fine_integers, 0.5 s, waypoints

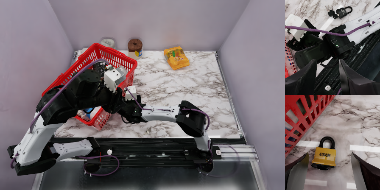R 275 103 78, 84 10 -53, 13 -99 1, 70. L 136 118 381, 47 -68 -57, -75 -65 16, 37. Camera -147 38 932, 49 -1 -87, 0 -100 1
27504,10349,7770,-27003,-1799,-14966,6972,13582,11805,38073,22254,-9102,10577,3672

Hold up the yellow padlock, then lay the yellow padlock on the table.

28225,11686,4071,-27806,296,-15273,6952,13596,11789,38096,22256,-9105,10573,3660
